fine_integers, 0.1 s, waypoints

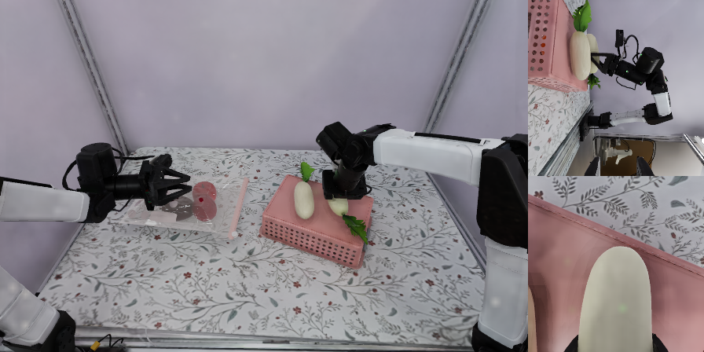R 384 -177 123, 39 0 -92, 0 -100 0, 45. L 314 200 225, 16 -99 -6, 2 -6 100, 26. Camera -181 6 668, 76 2 -64, 2 -100 -1
38409,-17678,12267,30733,-9,6294,4477,31418,20008,22545,16250,1429,1158,2557

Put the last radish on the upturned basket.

38314,-17729,12294,30804,-7,6352,6198,31409,19996,22508,16250,1501,1103,2600
